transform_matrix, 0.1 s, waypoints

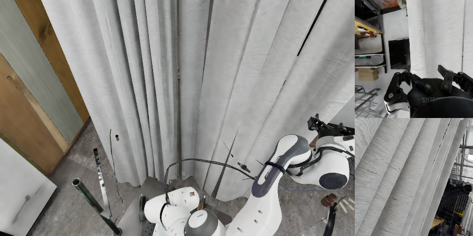R 508 -467 709, 97 -2 -25, 3 100 4, 88. Camera -253 -155 1437, 54 27 -80, 45 -90 0
matrix: -0.248 0.034 0.968 0.508 0.046 0.999 -0.023 -0.467 -0.968 0.038 -0.249 0.709; gripper: 0.088

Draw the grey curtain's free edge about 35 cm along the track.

matrix: -0.259 0.042 0.965 0.504 0.013 0.999 -0.040 -0.476 -0.966 0.003 -0.259 0.693; gripper: 0.087
